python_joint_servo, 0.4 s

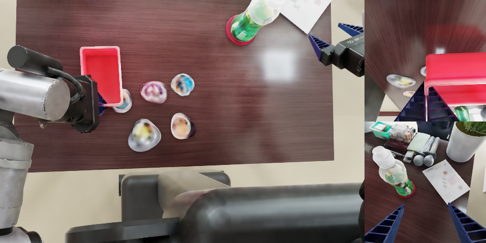R joints 4 -46 -3 -136 -42 66 -82, 387 -255 210, 69 26 -68, 36 -93 2, 81. L joints 6 42 1 -114 63 86 -16, 229 255 63, 3 -35 -94, 100 6 1, 5. Camera 143 212 865, 6 -18 -98, -2 -98 18
right.servo_j([0.067, -0.797, -0.057, -2.372, -0.738, 1.157, -1.433])
right.gripper.move(0.081)
left.servo_j([0.113, 0.731, 0.013, -1.990, 1.092, 1.503, -0.284])
left.gripper.move(0.005)

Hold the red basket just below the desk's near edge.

right.servo_j([0.084, -0.781, -0.007, -2.401, -0.698, 1.177, -1.427])
right.gripper.move(0.072)
left.servo_j([0.060, 0.719, -0.066, -2.016, 1.061, 1.529, -0.278])
left.gripper.move(0.000)
